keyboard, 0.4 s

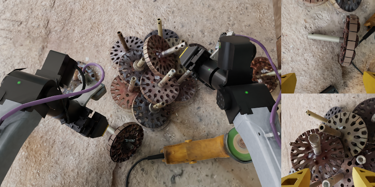R 150 577 284, -27 69 68, 75 59 -30, 47. L -135 606 115, 36 93 -8, 80 -35 -48, 76. Camera 788, 0 95 31, 100 0 0

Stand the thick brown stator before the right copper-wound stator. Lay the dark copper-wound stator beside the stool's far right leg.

R> a7 f2 w9 i1 e1 j1 x1 L> d20 f16 s6 k3 e4 l2 x1
